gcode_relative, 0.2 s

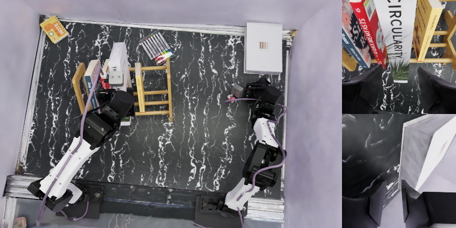R 541 -435 21, 78 9 -62, 62 7 79, 25. L 365 127 256, 64 8 -77, 10 -99 -2, 61. Camera 212 -69 1231, 13 1 -99, 8 -100 0

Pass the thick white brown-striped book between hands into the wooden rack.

T1 G91 G1 X0.3 Y-1.0 Z1.2 A0.0 B0.0 C0.0 S24.5
T2 G91 G1 X-1.3 Y-0.3 Z2.2 A0.0 B-0.1 C-0.2 S61.3
